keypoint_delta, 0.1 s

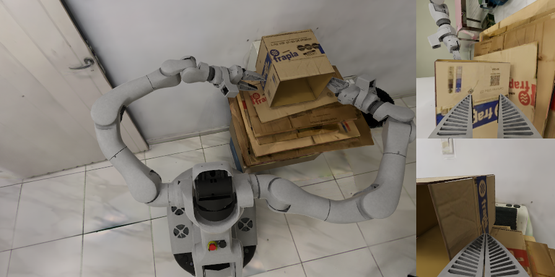R 532 782 710, -45 29 84, 88 1 47, 0. L 217 763 668, 88 44 19, -43 90 -10, 50. Camera 1735, -1 89 46, 100 1 0

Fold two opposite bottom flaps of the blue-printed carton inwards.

R500505496503503500503503500 L501515497506488502496504500
